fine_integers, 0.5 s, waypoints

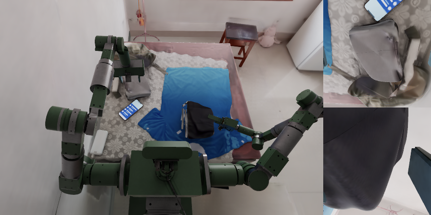R 355 -292 98, 45 89 -12, -24 25 94, 56. L 459 173 329, 18 1 -98, -7 100 0, 86. Camera -115 30 1073, 48 -2 -88, 0 -100 2
35457,-29169,9791,1342,20258,16573,5630,45916,17311,32917,-1093,29591,77,8600

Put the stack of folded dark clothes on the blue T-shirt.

33919,-29578,6735,4429,22027,16456,1581,45719,17209,32876,-1096,29607,90,8597
